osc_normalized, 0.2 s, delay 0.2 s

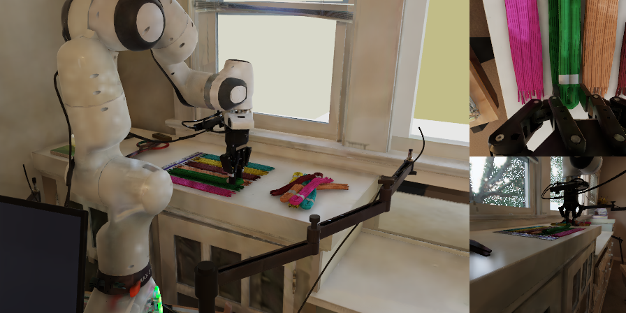R 416 -150 29, -2 2 -100, 95 -32 -2, 30. Camera -790 -459 513, 92 24 -32, 25 -97 1

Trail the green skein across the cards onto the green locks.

[-0.002, 0.003, 0.002, -0.001, 0.001, 0.005, -0.01]
